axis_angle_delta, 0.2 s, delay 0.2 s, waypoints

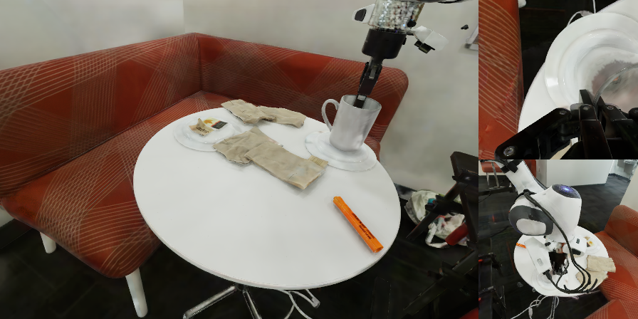R 465 -170 122, -2 1 -100, -8 100 1, 6. Camera 461 480 341, 36 -71 -60, -86 -51 8

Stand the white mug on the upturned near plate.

position: 0.3 0.0 -0.3; rotation: -0.20 -0.85 0.48 0.9; gripper: 3.6
